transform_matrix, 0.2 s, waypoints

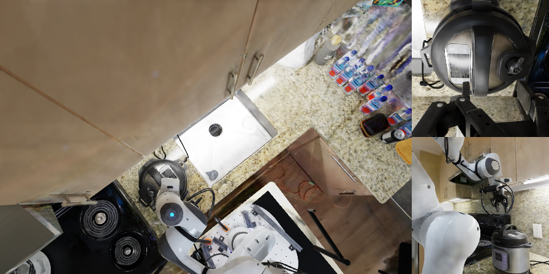R 421 112 535, 28 0 -96, 0 100 0, 56. Camera 300 -9 1690, 17 -14 -98, -64 -77 0
matrix: -0.960 0.002 0.278 0.421 0.002 1.000 0.003 0.112 -0.278 0.003 -0.960 0.535; gripper: 0.056

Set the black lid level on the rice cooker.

done
